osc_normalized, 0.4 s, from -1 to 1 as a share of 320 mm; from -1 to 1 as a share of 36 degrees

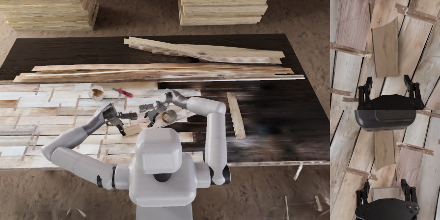R 421 103 72, -19 56 -81, 95 32 0, 71. L 371 264 56, 5 -13 -99, -95 -32 0, 71. Camera -151 -12 1224, 50 -1 -87, -2 -100 0

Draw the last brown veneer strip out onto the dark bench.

[-0.001, 0.000, -0.023, 0.000, 0.000, 0.000, -1.00, -0.003, -0.001, -0.018, 0.030, 0.015, -0.007, -1.00]
